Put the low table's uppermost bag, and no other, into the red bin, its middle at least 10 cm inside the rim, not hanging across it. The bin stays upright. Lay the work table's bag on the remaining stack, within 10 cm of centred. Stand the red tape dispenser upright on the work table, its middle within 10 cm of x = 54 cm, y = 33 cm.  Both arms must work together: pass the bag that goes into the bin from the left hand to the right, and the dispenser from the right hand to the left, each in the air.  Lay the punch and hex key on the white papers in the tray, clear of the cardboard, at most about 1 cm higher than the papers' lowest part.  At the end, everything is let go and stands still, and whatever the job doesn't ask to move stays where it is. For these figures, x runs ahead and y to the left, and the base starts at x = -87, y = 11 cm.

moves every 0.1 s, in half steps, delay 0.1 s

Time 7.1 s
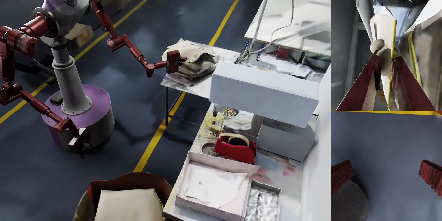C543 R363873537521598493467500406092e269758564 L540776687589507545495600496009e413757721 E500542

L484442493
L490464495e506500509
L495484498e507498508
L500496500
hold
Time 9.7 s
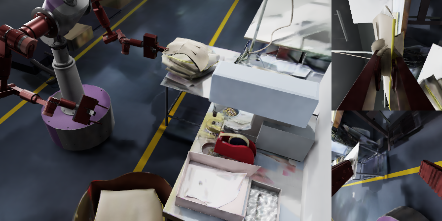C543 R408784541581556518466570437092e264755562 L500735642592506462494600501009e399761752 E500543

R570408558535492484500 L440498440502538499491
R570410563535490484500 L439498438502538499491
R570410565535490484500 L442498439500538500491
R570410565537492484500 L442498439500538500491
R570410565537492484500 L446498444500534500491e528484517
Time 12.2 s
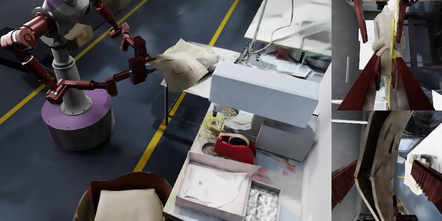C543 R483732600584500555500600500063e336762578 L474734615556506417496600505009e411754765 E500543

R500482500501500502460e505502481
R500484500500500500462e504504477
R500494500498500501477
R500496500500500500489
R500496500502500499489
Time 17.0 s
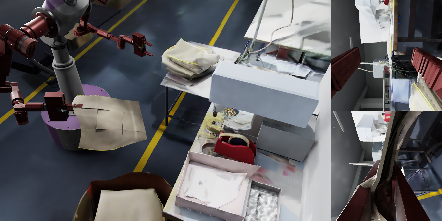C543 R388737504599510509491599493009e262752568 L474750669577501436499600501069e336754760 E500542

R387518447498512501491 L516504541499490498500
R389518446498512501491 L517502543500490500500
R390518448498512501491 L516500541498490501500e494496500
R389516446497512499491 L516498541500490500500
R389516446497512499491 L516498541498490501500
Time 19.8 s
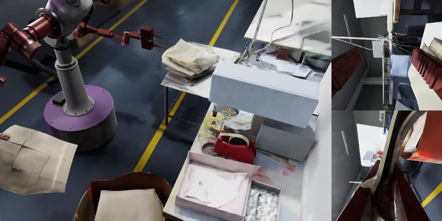C543 R310750461597510477488599489009e250738567 L493749697590501457499600500069e335752751 E500542

B519497500
B519497500
B520497500
B520497500
B520497500
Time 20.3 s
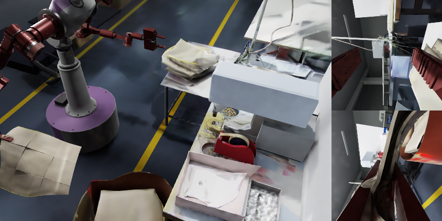C543 R315750459597510477488599489009e255738565 L498749694591501457499600500069e341752748 E500542

B520497500
B519497500
B519497500
B519497500
B519497500
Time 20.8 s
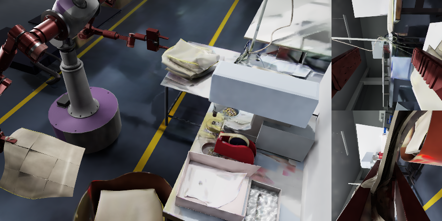C543 R321750456597510477488599489009e262738562 L504749691591501457499600500069e347752745 E500542

B519497500
B520497500
B520497500
B520497500
B520497500
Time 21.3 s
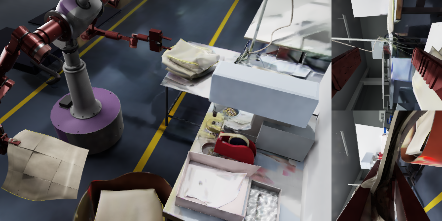C543 R326750453597510477488599489009e266738559 L509749689591501457499600500069e351752743 E500542

B519497500
B519497500
B519496500
B519496500
B519497500
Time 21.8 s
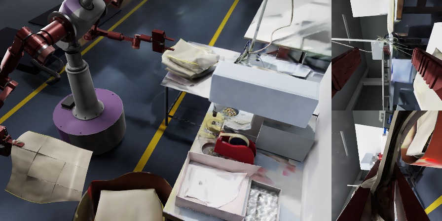C543 R331750450597510477488599489009e272738557 L514749686591501457499600500069e357752740 E500542

B519497500
B519497500
B520497500
B520497500
B520497500
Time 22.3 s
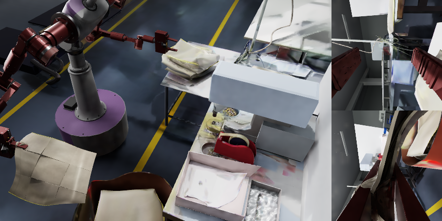C543 R337750448597510477488599489009e277738554 L520749683591501457499600500069e362752737 E500542

B520497500
B519497500
B519497500
B519497500
B519497500
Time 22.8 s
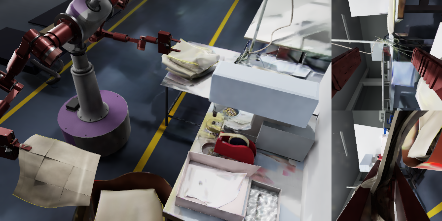C543 R342750445597510477488599489009e283738551 L525749681591501457499600500069e368752734 E500542

B519497500
B520497500
B520497500
B520497500
B519497500
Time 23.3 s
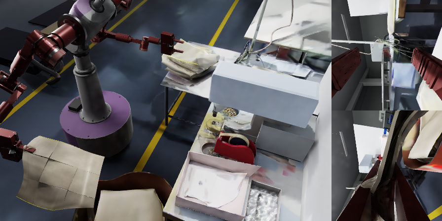C543 R348750442597510477488599489009e288738548 L531749678591501457499600500069e373752732 E500542

B519497500
B519497500
B519496500
B520496500
B520497500
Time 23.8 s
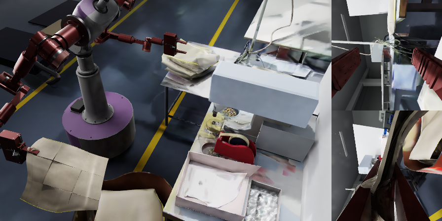C543 R353750440597510477488599489009e294738546 L536749675591501457499600500069e379752729 E500542

B520497500
B520497500
B519497500
B519497500
B519497500
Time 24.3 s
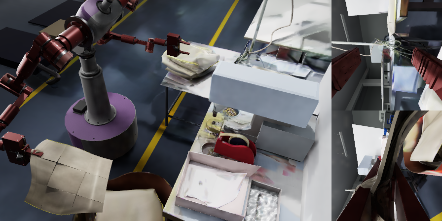C543 R359750437597510477488599489009e299738543 L542749672591501457499600500069e384752726 E500542

B519497500
B519497500
B519497500
B520497500
B520497500
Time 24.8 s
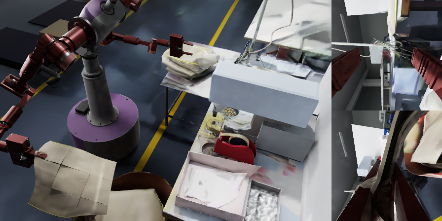C543 R364750434597510477488599489009e304738540 L547749670591501457499600500069e389752724 E500542

B520497500
B520497500
B519497500
B519497500
B519497500
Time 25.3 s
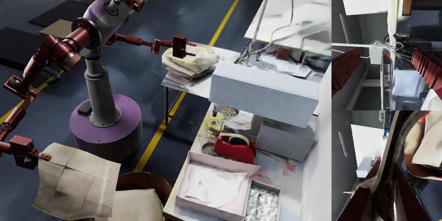C543 R369750431597510477488599489009e310738538 L552749667591501457499600500069e395752721 E500542

B519497500
B520496500
B520496500
B520496500
B519497500
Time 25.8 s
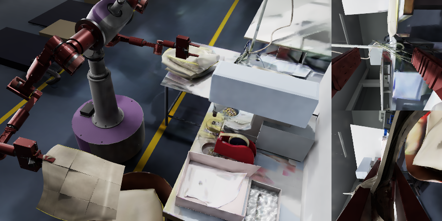C543 R375750429597510477488599489009e315738535 L558749664591501457499600500069e400752718 E500542

B519497500
B519497500
B519497500
B520497500
B520497500
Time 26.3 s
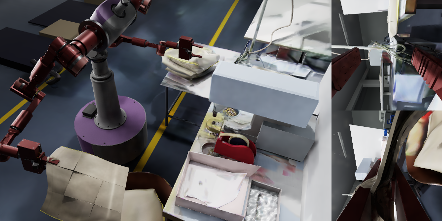C543 R380750426597510477488599489009e321738532 L563749662591501457499600500069e406752715 E500542

B520497500
B519497500
B519497500
B519497500
B519497500
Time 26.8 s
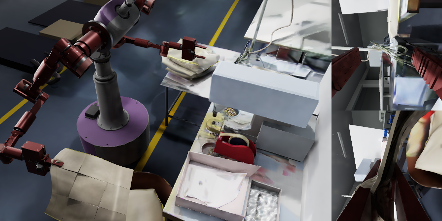C543 R386750423597510477488599489009e326738529 L569749659591501457499600500069e411752713 E500542

B519497500
B519497500
B520497500
B520497500
B520497500
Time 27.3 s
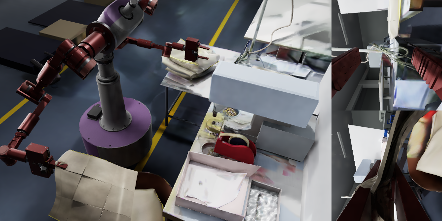C543 R391750420597510477488599489009e331738527 L574749656591501457499600500069e417752710 E500542

B520497500
B519497500
B519497500
B519497500
B519497500
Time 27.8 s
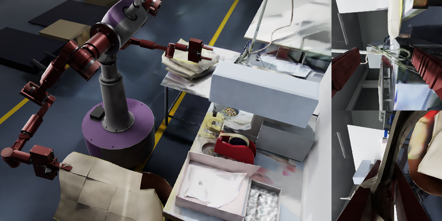C543 R397750418597510477488599489009e337738524 L580749654591501457499600500069e422752707 E500542

B519497500
B519497500
B520497500
B520496500
B520496500
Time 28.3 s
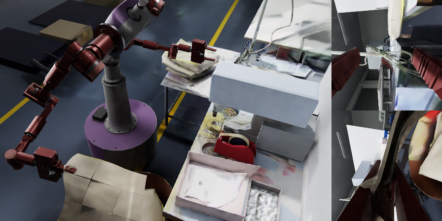C543 R402750415597510477488599489009e342738521 L585749651591501457499600500069e427752705 E500542

B520496500
B519497500
B519497500
B519497500
B514498500
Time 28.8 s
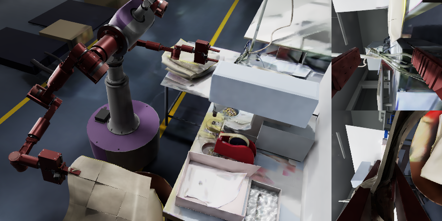C543 R407750412597510477488599489009e348738519 L590749648591501457499600500069e433752702 E500542

B510498500
B505498500
hold
hold
hold
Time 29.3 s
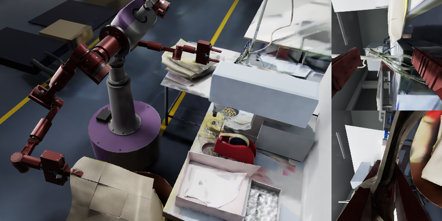C543 R410750411597510477488599489009e351738517 L593749647591501457499600500069e436752700 E500542

R509516496498502501491 L507506497
R518534491498504505491 L516512492
R535566484497506510491 L533522481
R547592477496508512491 L546532474
R551600478499508513491 L551534472
R550600479499508515491 L554536473
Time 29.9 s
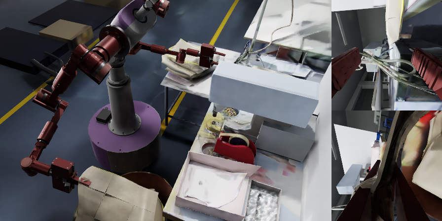C543 R419768406594518471477596487009e356743517 L602756642591501458499600500069e444757695 E500542

R542596481500506517491 L552532473
R537592484504506520491 L546528474
R528584489506504521491 L531518481
R522580491507504523491 L520510490e521508494
R519572493507504523491 L509506495e512504504
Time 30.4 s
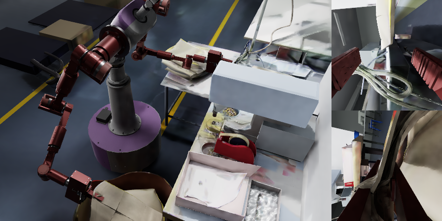C543 R427791403588535467460591492009e361747516 L612762636591501458499600500069e453762687 E500542

R516564496508502521491
R509544496506502515491
R506526498504500509491
R502512499
hold
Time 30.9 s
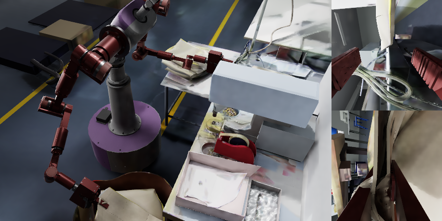C543 R430803402581548468448585497009e361747514 L612762636591500458499600500069e454762687 E500542

hold
hold
R500502500500500500540 L512498493500504500500
R500500500500500500540 L524498489500506500500
R498506501501502504540 L547496477500508500500
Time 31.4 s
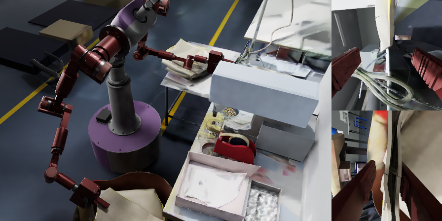C543 R430803402581548468448585497037e360747514 L614762635590501456499600500069e458763689 E500542

R494514502505502509540 L565496464500512500500
R474504510509498518530 L568492465499512498500
R453490518509496524508 L564492467499508498500
R444444522497486520500 L555494470
R440402523488476513500 L547494473500502500500
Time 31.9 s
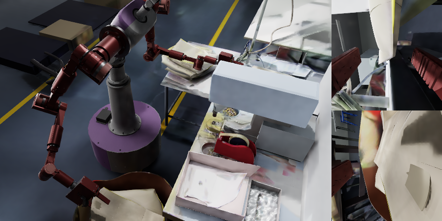C543 R424802404575560472437578500091e353741513 L630762627586500449499600499069e477766695 E500542

R457392517486472508500 L540496476e547500493
R478396509485468506500 L535498480
R489428504489476504500 L524498484
R494456500493486503500 L513496490
R496480501498494501500 L507498495
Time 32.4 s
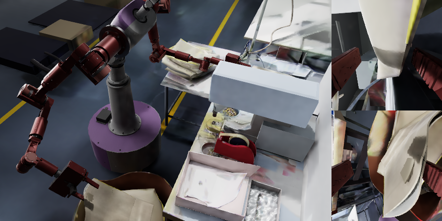C543 R416778407576563483435572476091e341729509 L638761621585501448499600499069e488766693 E500542

R498496501
hold
hold
hold
hold
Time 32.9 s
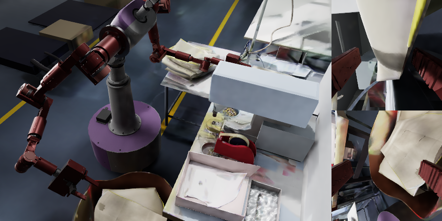C543 R416776407576563484435572474091e341728508 L639761621585501448499600499069e489766692 E500542

hold
hold
hold
R506494493498498501500 L500500500500500500460
R513488489496496501500 L500500500500500500460
R524476478494490502500 L500500500500500500460
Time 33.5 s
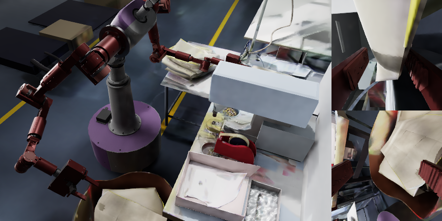C543 R416776407576563484435571473091e340728506 L639761621585501448499600499041e489766692 E500542

R533464468493486503500 L500500500500500500465
R539460463493486505500 L500500500500500500467
R539460463493486505500 L500500500500500500467
R539458461491484504500 L497488499499500496467
R541458462491484504500 L494476496497500493490
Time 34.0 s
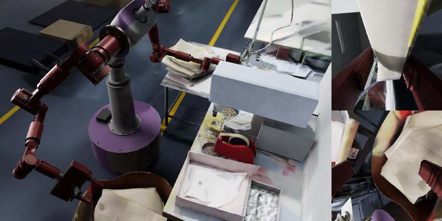C543 R425766398576565489437567460091e341725492 L639761620585500448499600499034e488766691 E500542

R540458465491486506500 L484450491493500488490
R540458465491486506500 L476428488490500485490
R541456467491488506500 L447420491489500483490
R541454469490488508500 L422418494489500483490
R540454471488490509500 L406430500490500487490
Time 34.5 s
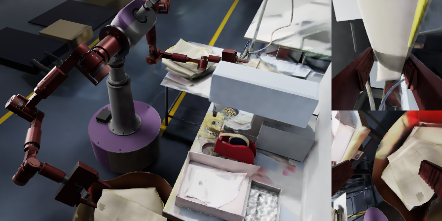C543 R436754389573568494440560447091e343720474 L630744618584485448513599493034e478766681 E500542

R541450473487492510500 L396438509491500488490e399484490
R541450478485494512500 L388458520493502492490e389476501
R540450480485496512500 L381472530493502494490
R538448483484498513500 L383488535496500495490
R539446485482500515500 L383496542e375444515
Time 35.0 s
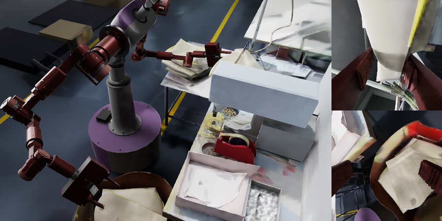C543 R447742383566574489437547437091e346712461 L601731623582473449523596487034e449760677 E500542

R539448491482502515500 L382502544497500499490e378434528
R541448495482502515500 L380504545495500498490
R544450502483500517500 L383502546
R546454508483496517500 L385500545497500499490e397406528
R548460513485494517500 L382500544e406400541
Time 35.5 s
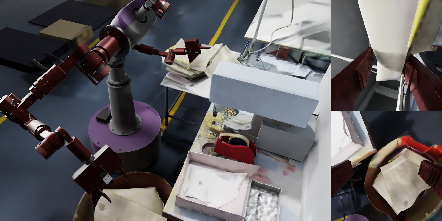C543 R458728382554580476431526432091e349701449 L569730635581469450527595485034e418740679 E500542

R552462518485492517500 L380502545497500499490
R553466526487488516500 L384502550497500497490
R553472531491488514500 L388498555497498499490e437390536
R552478535492486514500 L398494568497494499490e448390548
R552482540492484514500 L405494582497492499490
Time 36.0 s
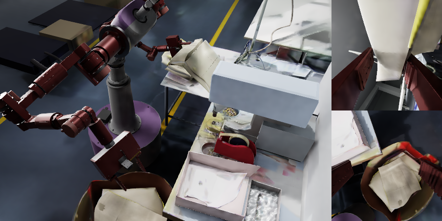C543 R472719388545585471435508424091e358688436 L538728649581465452531594483034e398713686 E500542

R551488542494486511500 L429490599499488498490
R552490544495484510500 L447486611499484498490e481428540
R552492544495484510500 L473482618499480498490e490444551
R552496544497488508500 L492480621497480499490
R554498543495488504500 L505478623499478498490
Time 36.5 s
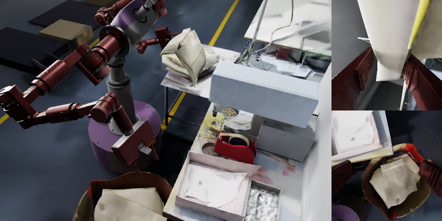C543 R485717400540588473446498416091e369674427 L524724678586462465535593487033e391694695 E500542

R552500544497488503500 L516478623499476498490e501484536
R552504544497490503500 L518476622499476498490e504486550
R551506542496492501500 L519478619497478499490
R551506542497492499500 L520478621499478498490
R552506544497492499500 L518476622499476498490e506502532
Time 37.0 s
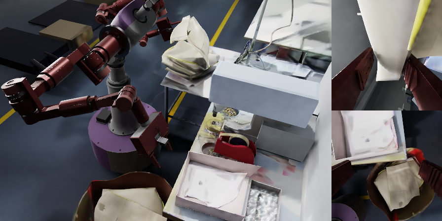C543 R499717411540588474454495412091e380663422 L528719711591461486539592495034e392691702 E500542

R552510544497494499500 L514486623500476500490e508500536
R551510542499494496500 L511496622499478503490
R551512542499494496500 L495532603497478510490
R551512542499496496500 L478570586497480519490
R551514542498496494500 L464596557497486525490e499482513
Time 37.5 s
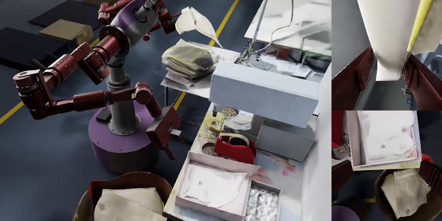C543 R513720423544586475458495409091e392654419 L529720742594465506535594502033e393693707 E500542

R553514542498496494500 L454610531497492525490e500478515
R551514542498496494500 L452616521498494527490
R551516542500496494500 L453616518496494527490
R551516542500496494500 L457608517496494527490
R551516542497496493500 L460606518498494527490
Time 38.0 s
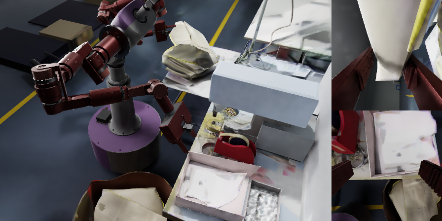C543 R527724435550583475460497408091e406647418 L518751751598490514510599502033e393690708 E500542

R551516542497496493500 L465594514497496525490e507496523
R551514542500496494500 L470588512494498524490e508492531
R551514542500496494500 L474582510496500523490
R551516542497496493500e567478512 L478578509496500523490
R548516539498496494500e563480514 L480570508495500521490
